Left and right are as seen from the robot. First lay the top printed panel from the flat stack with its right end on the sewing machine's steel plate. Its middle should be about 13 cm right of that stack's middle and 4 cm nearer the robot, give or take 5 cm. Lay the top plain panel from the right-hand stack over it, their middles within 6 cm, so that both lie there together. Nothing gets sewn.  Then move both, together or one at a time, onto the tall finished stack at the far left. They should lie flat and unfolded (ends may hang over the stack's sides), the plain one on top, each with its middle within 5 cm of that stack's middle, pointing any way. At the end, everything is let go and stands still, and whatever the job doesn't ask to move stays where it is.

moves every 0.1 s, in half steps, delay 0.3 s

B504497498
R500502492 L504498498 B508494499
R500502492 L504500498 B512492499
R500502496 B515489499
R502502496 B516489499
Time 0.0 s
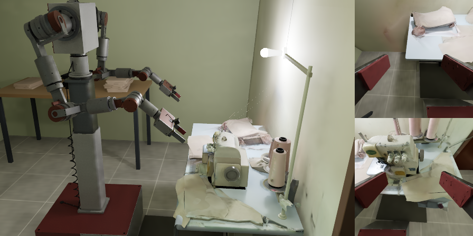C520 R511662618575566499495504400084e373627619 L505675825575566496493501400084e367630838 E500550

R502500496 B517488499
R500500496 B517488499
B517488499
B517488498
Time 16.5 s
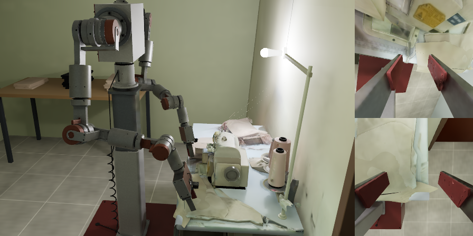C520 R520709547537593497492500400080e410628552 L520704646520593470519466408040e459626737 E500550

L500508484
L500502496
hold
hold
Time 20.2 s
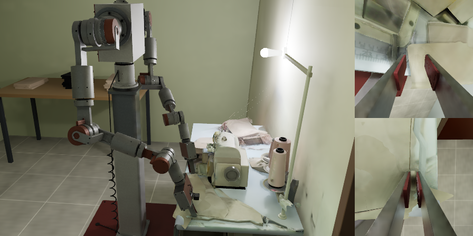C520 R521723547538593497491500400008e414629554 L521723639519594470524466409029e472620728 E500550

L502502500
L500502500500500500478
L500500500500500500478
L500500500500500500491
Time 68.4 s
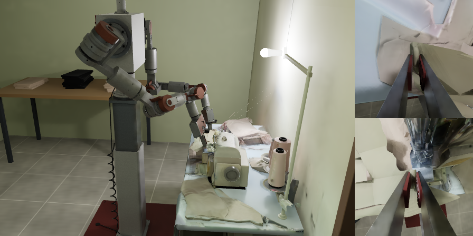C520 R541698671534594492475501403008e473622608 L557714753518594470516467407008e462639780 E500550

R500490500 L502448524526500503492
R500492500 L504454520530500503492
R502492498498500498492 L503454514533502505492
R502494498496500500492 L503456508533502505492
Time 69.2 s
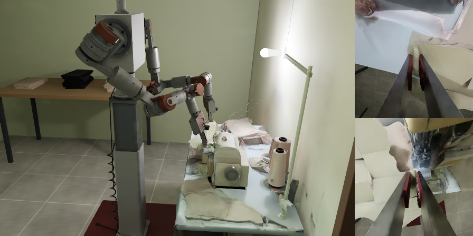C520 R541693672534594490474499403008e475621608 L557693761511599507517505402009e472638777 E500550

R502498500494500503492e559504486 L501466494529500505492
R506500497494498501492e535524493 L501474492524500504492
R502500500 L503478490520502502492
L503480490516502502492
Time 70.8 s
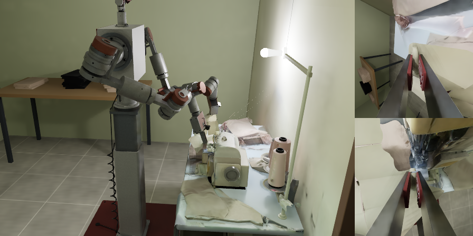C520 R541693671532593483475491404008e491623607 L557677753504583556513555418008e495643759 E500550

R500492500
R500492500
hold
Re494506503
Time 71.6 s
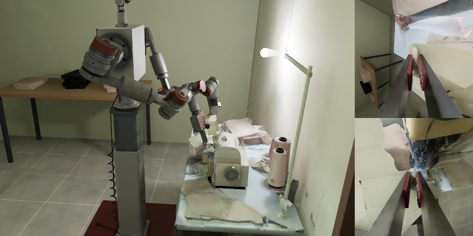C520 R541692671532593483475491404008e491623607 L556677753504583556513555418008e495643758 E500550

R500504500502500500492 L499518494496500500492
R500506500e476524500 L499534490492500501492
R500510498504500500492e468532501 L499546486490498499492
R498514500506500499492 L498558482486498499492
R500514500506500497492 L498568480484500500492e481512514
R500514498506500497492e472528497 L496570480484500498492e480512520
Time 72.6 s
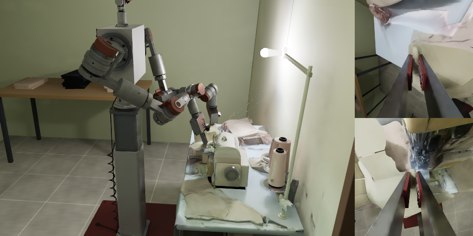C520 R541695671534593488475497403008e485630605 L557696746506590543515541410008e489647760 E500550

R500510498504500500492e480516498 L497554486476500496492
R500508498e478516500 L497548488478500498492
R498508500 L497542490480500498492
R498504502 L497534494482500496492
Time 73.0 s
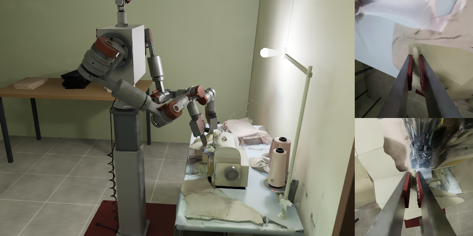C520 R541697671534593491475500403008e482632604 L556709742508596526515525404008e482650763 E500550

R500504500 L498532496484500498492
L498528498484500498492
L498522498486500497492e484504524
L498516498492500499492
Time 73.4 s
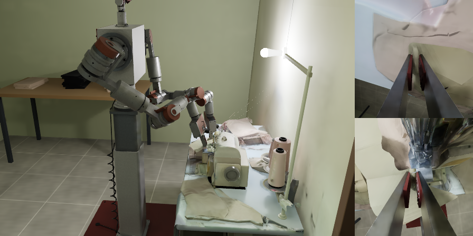C520 R541698671535593492474501403008e479634604 L556717740510599511516510402008e476652767 E500550

Re488506503 L500510500496500500492
Re488506503 L500506500
hold
hold
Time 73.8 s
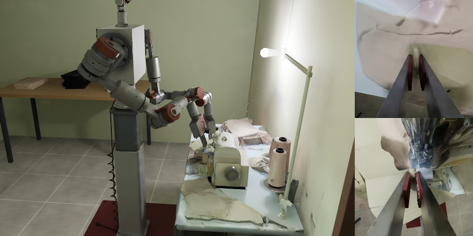C520 R542698671535593492474501403008e479634604 L556721740511599503516501401008e473653771 E500550

hold
hold
R500502500500500500520 L500500500500500500520
R500500500500500498520 L500500500500500500520
R500500500500500500509 L500500500500500500510
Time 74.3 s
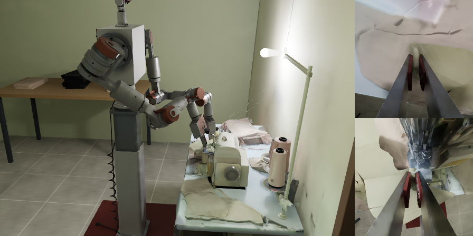C520 R542698670534594492474501403008e478635605 L556721740511599502516500401008e473653771 E500550

hold
hold
hold
R500498500 L500494500
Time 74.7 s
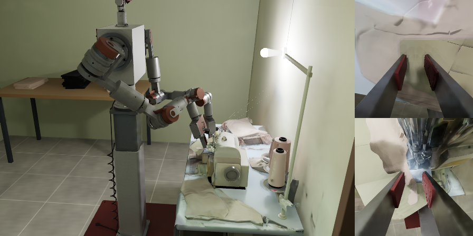C520 R542699670535593491474500403027e478635605 L556721740511599502516500401028e473653771 E500550

R500494500 L500488500
R498488500 L500478496500502498500
R498482500 L499470490500506498500
R496482502500498500500 L498470476500518496507
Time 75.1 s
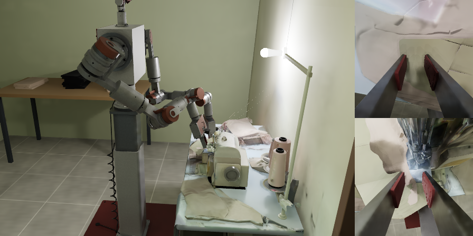C520 R542699670535593491474500403027e478635605 L556721740511599502516500401028e473653771 E500550

R492482505500496500500 L498470462499530492507
R489488507500496502506 L496480456499534492512
R489492507500496502506 L496488454499536492510
R492494505 L497494466499526492500
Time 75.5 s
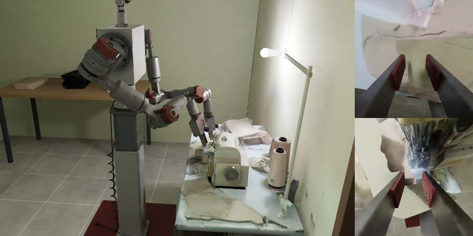C520 R541695671535593491475500403027e478635605 L556715736514599501506500400033e473653772 E500550

R496496502 L498498478500516496500
L499500490500506498500
hold
hold
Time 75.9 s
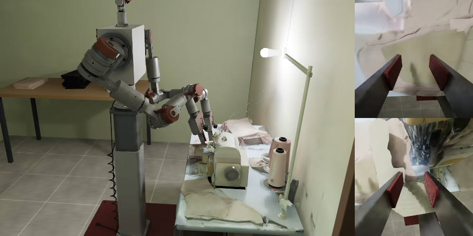C520 R539693672534594492477500403033e478635605 L555712728519598497484500401044e473653774 E500550

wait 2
R500504500 L500508500
R500508500 L500516498
R498514502500500502506 L500526496
R500520502500500502506 L500538496
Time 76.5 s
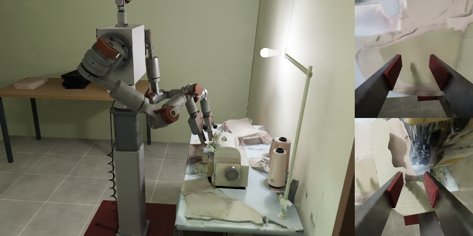C520 R539693672534594492477500403033e478635605 L555712727520598496482499402044e473653774 E500550

R500522500 L500538498
R500524500 L500536498
R500520500 L498526498
R500516500 L498516500
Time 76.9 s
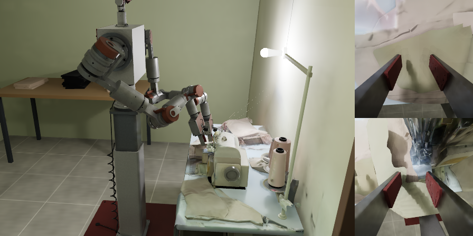C520 R539696672533594493477501403038e478635605 L555719727520598496482500402044e472654774 E500550

R500512500 L500510500
R500508500 L500506500
R500504500500500500461 L500504500500500500460
R500502500500500500461 L500502500500500500460
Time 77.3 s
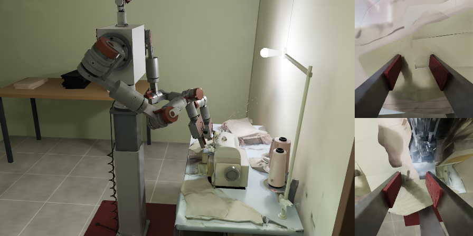C520 R539700672533594493477501403038e477635605 L555723727520598496482500402044e471654774 E500550

R500500500500500500481 L500500500500500500475
R500500500500500500491 L500500500500500500492
R500500500500500500491 L500502500500500500492
R500500500500500500491 L500500500500500500492
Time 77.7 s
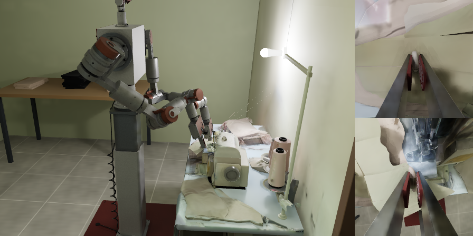C520 R539700672533594493477501403009e477635605 L555724726520598495482499402009e471654774 E500550

hold
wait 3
R500500500 L501494506
R500496500 L501486510
R500492500 L500472516
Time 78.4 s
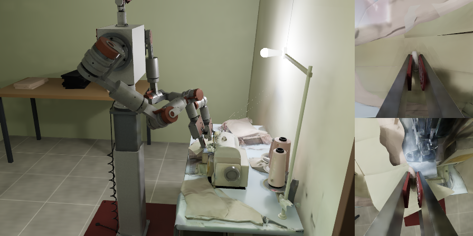C520 R539700672533594493477501403009e477635605 L555724726520598496482499402009e471654774 E500550

R500488502 L501460526
R500484504 L501452534
R500480504 L502444538
R501474506 L502434538
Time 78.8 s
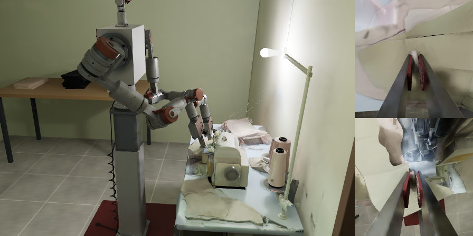C520 R539700672533594493477500403009e477635606 L555720729520598496482500402009e471654776 E500550

R501470508 L502428540
R501462514 L504418542
R502454516 L502410542
R502454516 L502414538
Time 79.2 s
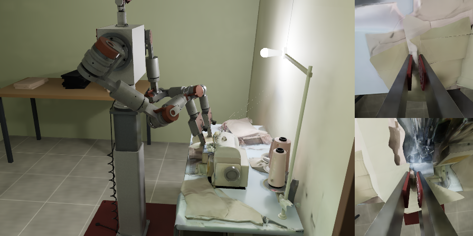C520 R539695673533594492477500403009e478634607 L554707737519598496482500402009e472653781 E500550

R501460514 L501420534
R501472512 L502444524e518494498
R503480508 L501468514e511498491
R502490502e504498500 L501484506
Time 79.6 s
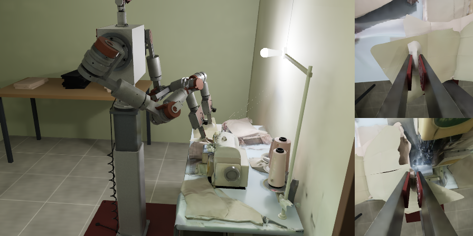C520 R539686676533594492477500403009e481630609 L554689746519598496482500402009e476650785 E500550

Re490508503 L502496500
Re490508503
Re490508503
Re490508503
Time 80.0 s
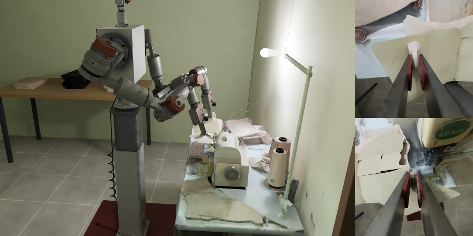C520 R540682678533594493477500403009e485627609 L555683749519598496482500402009e478649786 E500550

Re490508503
Re490508503
Re490508503
Re490508503
Re490508503
Re490508503
Re490508503
Re490508503
Re490508503
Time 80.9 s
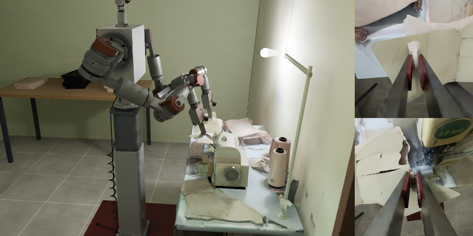C520 R539682678533594493477500403009e485627609 L555682749519598496482500402009e478649786 E500550

Re490508503
Re490508503
Re490508503
Re490508503
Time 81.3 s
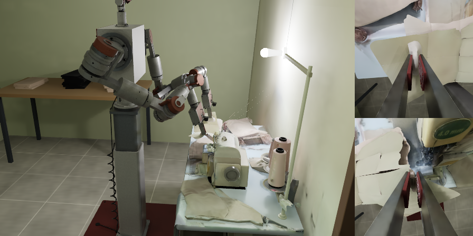C520 R539682678533594493477500403009e485627609 L555682749519598496482500402009e478649786 E500550

Re490508503
Re490508503
Re490508503
Re490508503
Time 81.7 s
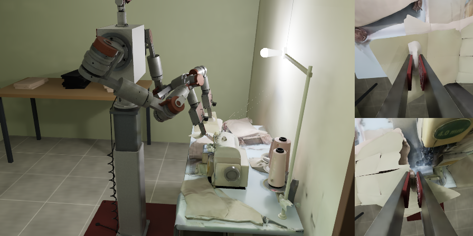C520 R539682678533594493477500403009e485627609 L555682749519598496482500402009e478649786 E500550

Re490508503
Re490508503
Re490508503
Re490508503
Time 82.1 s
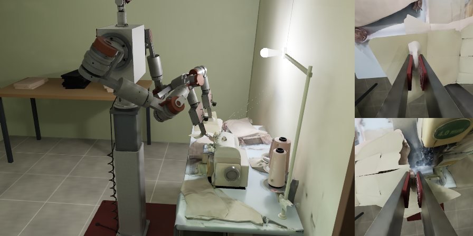C520 R539682678533594493477500403009e485627609 L555682749519598496482500402009e478649786 E500550

Re490508503
Re490508503
Re490508503
Re490508503
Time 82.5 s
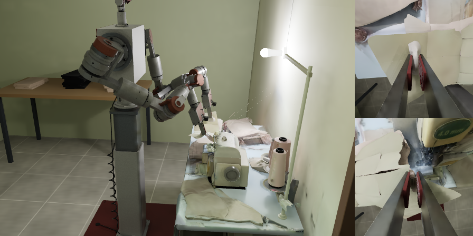C520 R539682678533594493477500403009e485627609 L555682749519598496482500402009e478649786 E500550

Re490508503
Re490508503
Re490508501
Re490508503
Re490508503
Re490508503
B502504502
B503509504
B505514506
B506517507
B507519506
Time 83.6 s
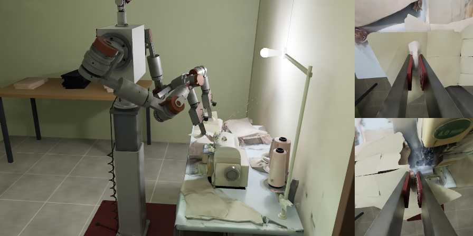C520 R539682678533594493477500403009e485627609 L555682749519598496482500402009e479649786 E500550

B507519507
B508519507
B508519507
B508519507
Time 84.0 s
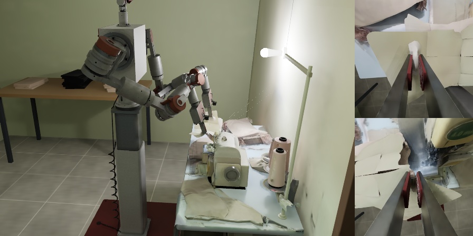C520 R541682682533594493478500402009e487627613 L556682754519598497483500402009e479649790 E500550

B508519508
B507519508
B507519508
B507519507
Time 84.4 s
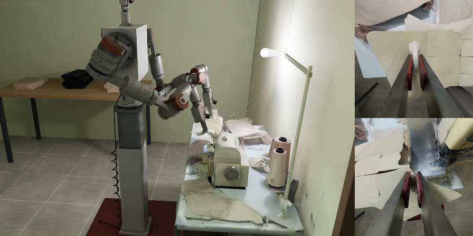C520 R543682688533594493479500402009e490627619 L557682760520598497484500401009e480649795 E500550

B508519507
B508519507
B508519507
B508519507
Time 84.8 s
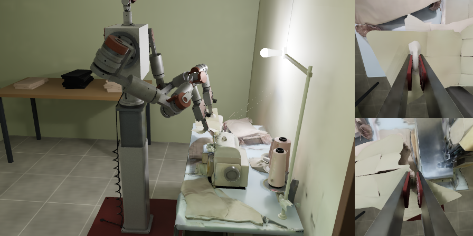C520 R544682694533594494480500402009e493627624 L557682766520598497485500401009e480649800 E500550

B507519508
B507519508
B507519508
B508519507
